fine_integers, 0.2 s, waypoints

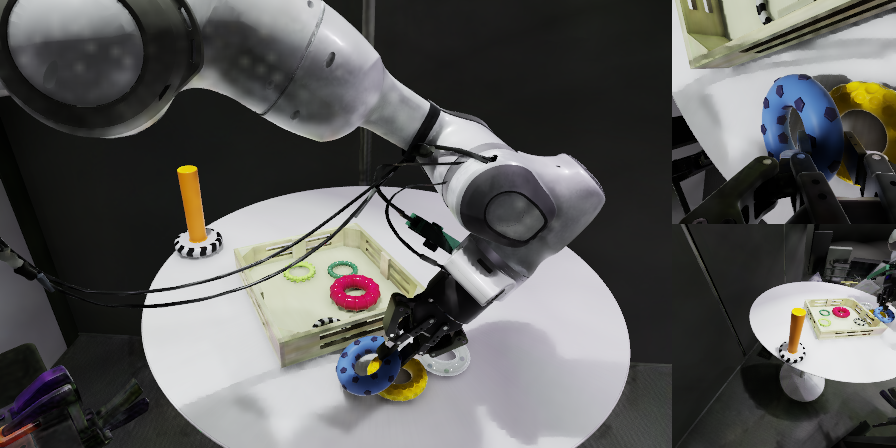R 567 -192 55, -43 41 -80, 67 -46 -59, 29. Camera 183 -484 522, 60 64 -47, 73 -68 0
56710,-19239,5512,-22548,-11441,2764,2904

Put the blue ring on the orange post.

56498,-13547,10727,-22255,-10884,2933,746
